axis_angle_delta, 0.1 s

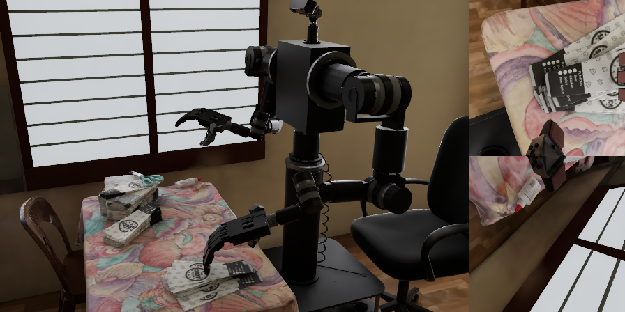R 353 -473 239, 93 1 -38, 1 -100 0, 117, tips -37 85 167, 68 210 227, 65 238 202, 65 257 170. L 435 370 84, 10 -86 -50, -74 -40 55, 117, tips -35 -91 164, 55 -218 212, 50 -244 186, 47 -261 153. Camera 947 1677 957, -32 -88 -34, -94 34 0

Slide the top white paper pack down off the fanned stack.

right thumb: 0.0 0.0 0.0; index: 0.0 0.0 0.0; middle: 0.0 0.0 0.0; ring: 0.0 0.0 0.0
left position: 0.0 0.8 -0.1; rotation: 0.82 -0.41 -0.40 1.2; gripper: 11.7; thumb: 0.0 0.0 0.0; index: 0.0 0.0 0.0; middle: 0.0 0.0 0.0; ring: 0.0 0.0 0.0
